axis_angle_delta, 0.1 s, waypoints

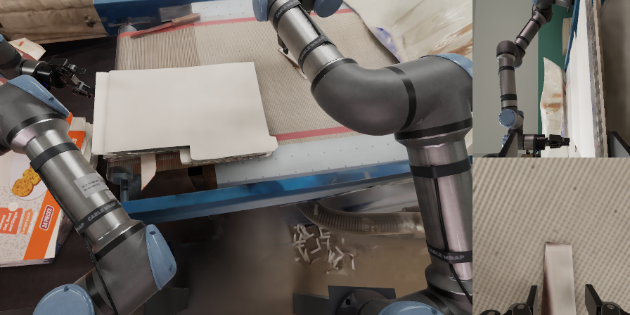R 859 -157 38, 0 0 -100, 61 -79 0, 49. L 623 479 103, -18 -98 0, 0 0 -100, 88. Camera 73 -6 760, 42 4 -90, 4 -100 -2

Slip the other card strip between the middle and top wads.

right position: -0.1 0.1 -0.7; rotation: -0.15 -0.48 -0.87 0.4; gripper: 5.0
left position: 0.0 0.0 0.1; rotation: 0.26 -0.97 0.04 0.3
